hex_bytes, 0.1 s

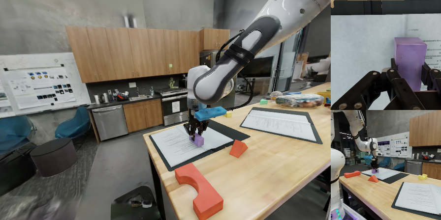R 127 323 510, -2 100 2, -93 -2 -38, 31. Camera 369, -3 30 95, 100 10 0

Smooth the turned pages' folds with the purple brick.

7438018007FF7FE7F5FF8
